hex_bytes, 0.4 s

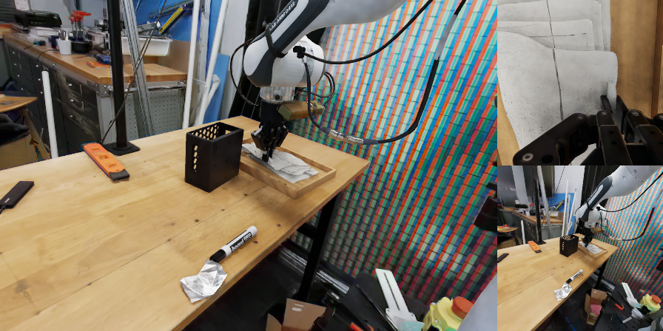R 96 337 763, 1 100 0, -74 1 -67, 9. Camera 379, 5 44 90, 99 -12 0

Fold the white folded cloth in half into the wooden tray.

7FB7F87B77DF8048058C4
